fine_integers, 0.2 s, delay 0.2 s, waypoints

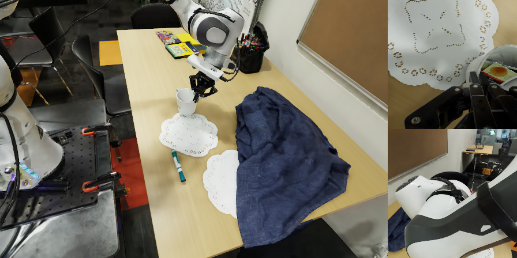R 560 159 97, -34 -7 -94, -56 82 14, 6. Camera 274 -465 654, 29 62 -73, 94 -34 8
56042,15853,9737,8580,-26481,-548,614

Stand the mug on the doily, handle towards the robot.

56058,14404,11560,11563,-25121,176,0
